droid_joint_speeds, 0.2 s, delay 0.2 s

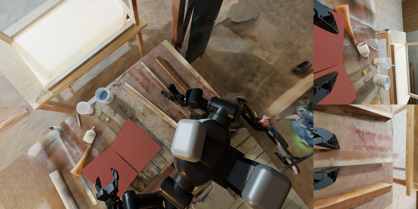R joints 30 -9 -2 -137 -35 55 -36, 344 -267 55, 64 -18 -74, -27 -96 0, 42. L joints 13 17 44 -132 -19 54 -80, 378 445 228, 74 -30 -60, -40 -92 -3, 92. Camera 241 13 1335, 7 -11 -99, -85 -53 0

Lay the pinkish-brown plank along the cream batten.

[-0.28, 0.08, 0.58, 0.13, 0.19, 0.07, -0.18, 0.78, 0.00, 0.00, 0.00, 0.00, 0.00, 0.00, 0.00, 0.00]
